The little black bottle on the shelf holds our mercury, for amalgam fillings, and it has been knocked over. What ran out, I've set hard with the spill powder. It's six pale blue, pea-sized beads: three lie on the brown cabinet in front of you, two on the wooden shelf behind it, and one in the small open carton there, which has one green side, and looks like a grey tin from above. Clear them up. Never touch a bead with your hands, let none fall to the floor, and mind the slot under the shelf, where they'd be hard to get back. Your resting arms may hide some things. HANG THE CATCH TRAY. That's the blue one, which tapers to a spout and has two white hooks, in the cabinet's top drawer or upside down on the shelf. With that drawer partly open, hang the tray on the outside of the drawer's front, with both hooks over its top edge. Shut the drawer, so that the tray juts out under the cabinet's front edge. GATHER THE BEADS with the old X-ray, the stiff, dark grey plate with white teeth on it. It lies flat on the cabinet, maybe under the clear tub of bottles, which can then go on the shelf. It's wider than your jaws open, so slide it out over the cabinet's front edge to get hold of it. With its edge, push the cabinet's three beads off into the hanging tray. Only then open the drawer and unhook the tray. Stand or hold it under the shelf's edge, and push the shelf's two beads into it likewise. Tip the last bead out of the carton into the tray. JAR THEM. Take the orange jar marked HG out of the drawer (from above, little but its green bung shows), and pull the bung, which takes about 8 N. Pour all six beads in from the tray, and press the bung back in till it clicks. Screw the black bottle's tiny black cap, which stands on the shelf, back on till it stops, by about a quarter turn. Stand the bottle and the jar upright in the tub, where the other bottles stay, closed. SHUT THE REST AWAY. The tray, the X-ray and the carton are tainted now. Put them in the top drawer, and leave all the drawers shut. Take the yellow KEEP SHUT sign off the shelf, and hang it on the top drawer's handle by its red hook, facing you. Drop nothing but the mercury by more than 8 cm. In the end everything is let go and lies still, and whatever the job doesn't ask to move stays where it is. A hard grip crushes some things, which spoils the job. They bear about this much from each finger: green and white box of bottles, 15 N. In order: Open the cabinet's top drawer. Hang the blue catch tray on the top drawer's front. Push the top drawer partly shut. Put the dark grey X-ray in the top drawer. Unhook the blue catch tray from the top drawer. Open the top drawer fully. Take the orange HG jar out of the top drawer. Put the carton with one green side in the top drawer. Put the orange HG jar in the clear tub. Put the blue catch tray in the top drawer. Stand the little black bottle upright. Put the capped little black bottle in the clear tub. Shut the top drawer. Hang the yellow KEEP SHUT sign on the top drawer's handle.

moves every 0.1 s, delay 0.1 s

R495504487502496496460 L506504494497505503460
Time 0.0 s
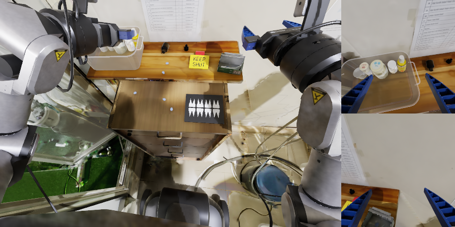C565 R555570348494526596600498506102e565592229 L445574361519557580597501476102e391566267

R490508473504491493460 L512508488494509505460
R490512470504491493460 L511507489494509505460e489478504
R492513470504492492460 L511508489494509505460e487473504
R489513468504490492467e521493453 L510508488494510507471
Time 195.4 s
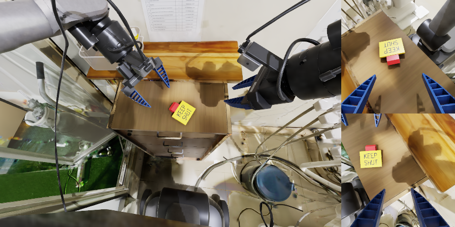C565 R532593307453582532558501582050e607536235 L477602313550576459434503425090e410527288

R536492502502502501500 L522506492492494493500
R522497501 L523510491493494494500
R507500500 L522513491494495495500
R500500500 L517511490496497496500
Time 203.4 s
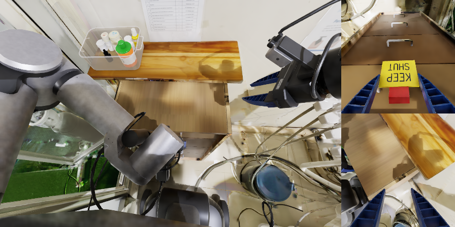C565 R543591307453581535559500581050e610531227 L481642285503595531400500507072e431542292

L499507503e496512498
L499507500e496513497
L500507500501500500500
L500507501
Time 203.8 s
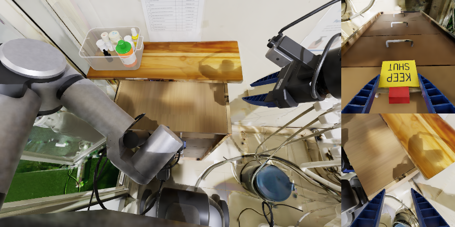C565 R543591307453581535559500581050e610531227 L481645285503595532400500508072e430546292

L499505501
L499503501
Le498505499
hold
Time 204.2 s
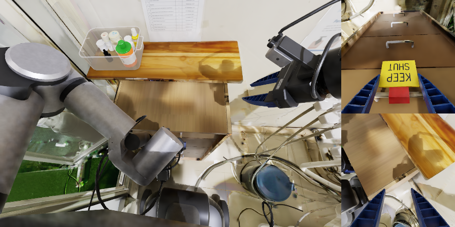C565 R543591307453581535559500581050e610531227 L481647285503594533400500508072e430547291

hold
hold
hold
hold
L500499501501499500516
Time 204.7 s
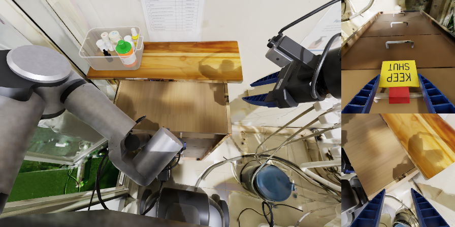C565 R543591307453581535559500581050e610531227 L481647285503594533400500508072e430548291

L500499501501499500516
L501500499500500500511
L501500498
L499477491492500500500
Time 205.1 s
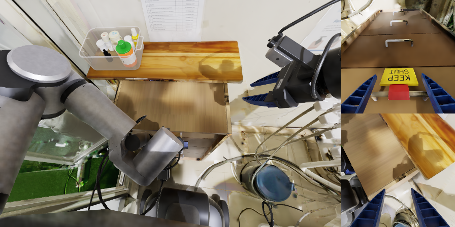C565 R543591307453581535559500581050e610531227 L481647286502594534400500507087e429547291

L497454483485500501500
L491442492487494499500
L483444497490488498500
L475449501493484498500
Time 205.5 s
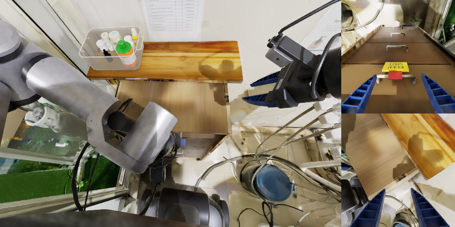C565 R543591307453581535559500581050e610531227 L477630280500599515400499501087e421534291

L472451503495482498500
L469453504495481498500e459459476
L469453505495482498500e460460471
L469452505496482499500
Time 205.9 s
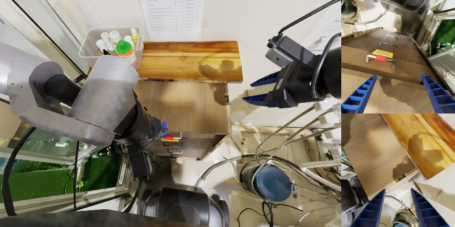C565 R543591307453581535559500581050e610531227 L464611281499600505403500475087e404518284

L469452504496481499500
L483472503498489499500
L496491504501497499500
hold
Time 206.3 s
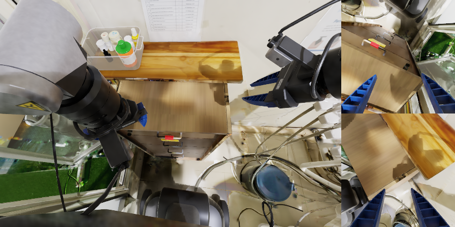C565 R543591307453581535559500581050e610531227 L455596282500600500410500457087e392509274

hold
hold
hold
hold
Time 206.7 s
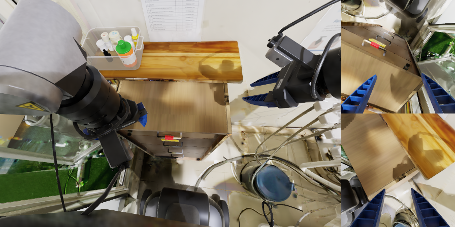C565 R543591307453581535559500581050e610531227 L455596282500600500410500457087e392509274

hold
hold
hold
hold
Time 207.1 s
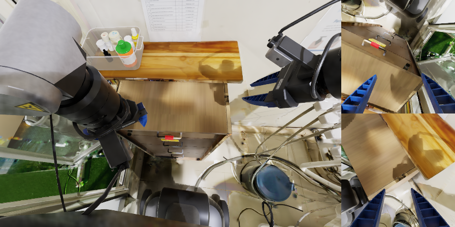C565 R543591307453581535559500581050e610531227 L455596282500600500410500457087e392509274

hold
hold
hold
hold
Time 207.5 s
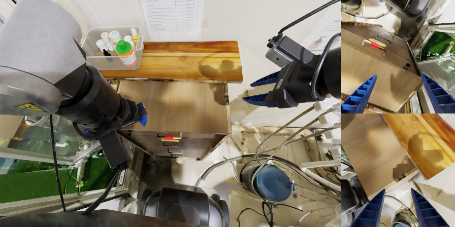C565 R543591307453581535559500581050e610531227 L455596282500600500410500457087e392509274

done
